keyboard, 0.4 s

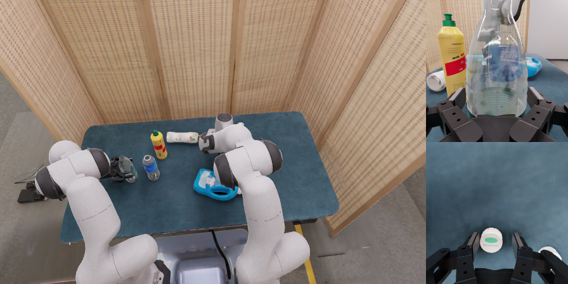R 59 1227 767, 0 100 -1, 24 1 97, 46. L -413 1142 639, 97 10 22, 22 -1 -97, 85. Camera 1252, 0 82 57, 100 -1 0

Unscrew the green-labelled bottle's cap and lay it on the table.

L> x1
